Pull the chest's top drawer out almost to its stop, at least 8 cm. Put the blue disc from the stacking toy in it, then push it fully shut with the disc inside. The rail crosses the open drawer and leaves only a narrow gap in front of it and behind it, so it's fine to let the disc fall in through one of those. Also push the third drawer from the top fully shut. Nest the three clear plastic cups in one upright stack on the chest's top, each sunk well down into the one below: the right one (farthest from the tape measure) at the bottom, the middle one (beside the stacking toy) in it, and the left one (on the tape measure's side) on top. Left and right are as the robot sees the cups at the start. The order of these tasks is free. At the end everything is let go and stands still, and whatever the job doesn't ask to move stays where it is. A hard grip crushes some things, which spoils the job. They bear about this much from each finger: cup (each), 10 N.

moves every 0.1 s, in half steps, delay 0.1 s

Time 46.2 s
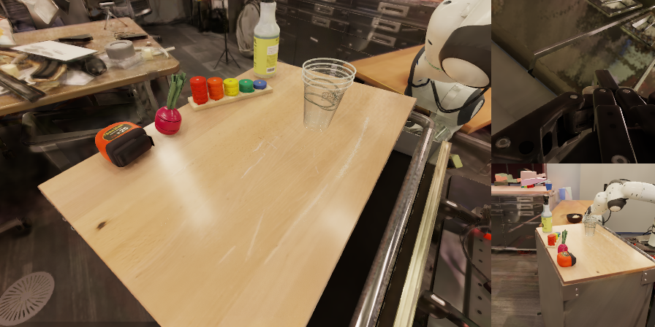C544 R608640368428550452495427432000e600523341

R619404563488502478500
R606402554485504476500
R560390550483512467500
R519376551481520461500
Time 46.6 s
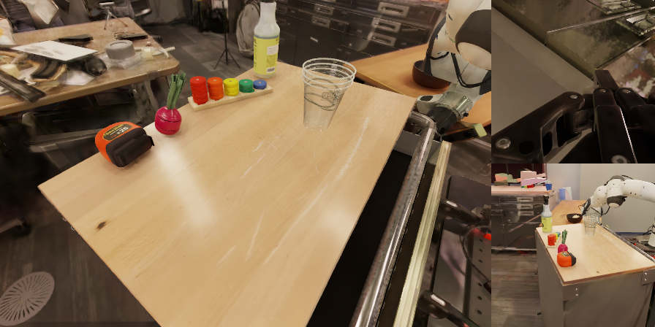C544 R623627381433558453485427433000e604517343

R481362550479524455500
R459352547481526453500
R451348542481530453500
R453348538482532452500
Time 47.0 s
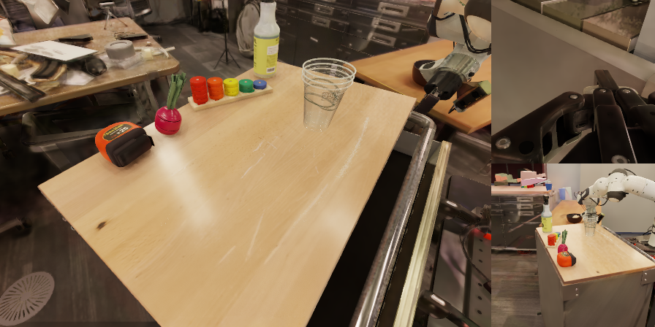C544 R621610392440567456465428439000e600508340

R456352533482534452500
R459356533482536452500
R446368519488536453500
R437376508492538454500
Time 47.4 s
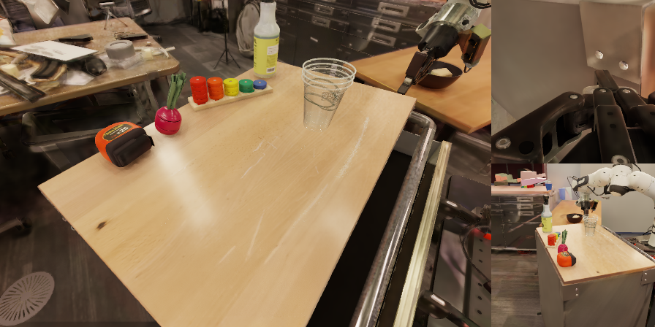C544 R610584402451578461438437453000e590495330

R417388488498538453500
R402398471503540452500
R390406456509540451500
R387412449513540451500
